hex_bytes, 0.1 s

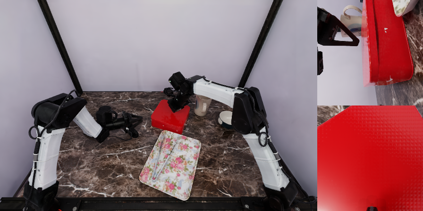R 83 570 628, -24 91 34, 81 0 59, 0. L -96 586 567, 92 13 38, -10 99 -10, 18. Camera 658, 0 65 76, 100 0 0

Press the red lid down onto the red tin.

7EA8078377F67DF7FCFFF7FA802800800800800D08
